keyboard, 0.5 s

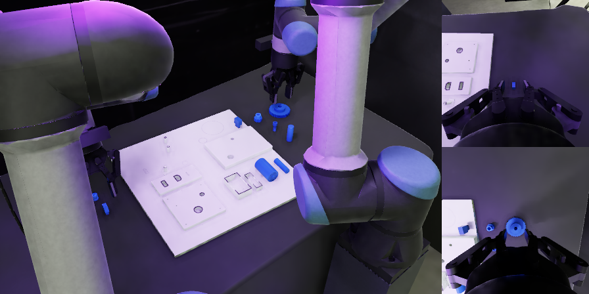R 173 775 1131, 0 100 -1, 85 1 53, 44. L -272 778 741, 25 88 -40, -85 0 -53, 43. Camera 835, 0 65 76, 100 0 0

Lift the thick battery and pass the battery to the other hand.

R> r1 s1 x1
